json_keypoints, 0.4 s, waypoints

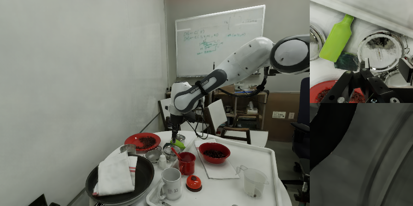R 766 -138 110, 12 3 -99, -34 94 -1, 49. Camera 397 580 546, 55 -80 -25, -83 -55 -6
{"arm": {"points": [751.5, -142.1, 228.6, 777.5, -170.3, 109.9, 754.4, -105.6, 109.3]}}

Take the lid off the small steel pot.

{"arm": {"points": [766.3, -141.0, 191.1, 800.4, -158.0, 72.2, 758.5, -103.3, 72.3]}}
